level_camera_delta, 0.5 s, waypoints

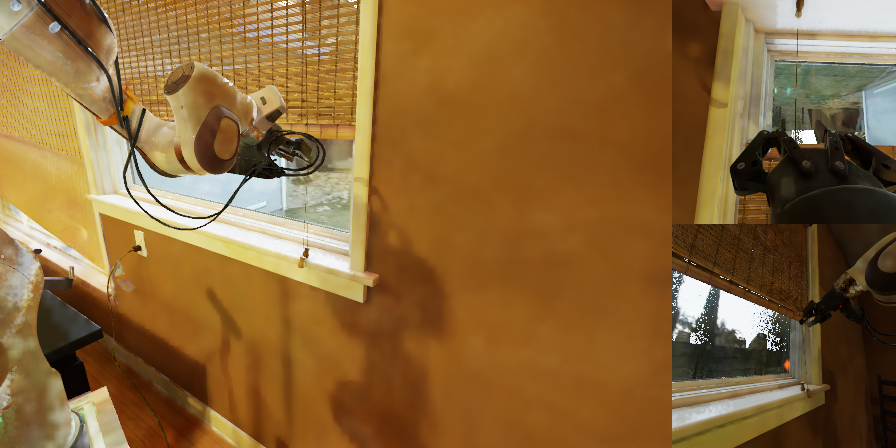R -87 98 826, 49 45 75, -84 0 55, 57. Camera 376, 1 31 95, 100 -2 0

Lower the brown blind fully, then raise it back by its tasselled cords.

R516500518500499500501
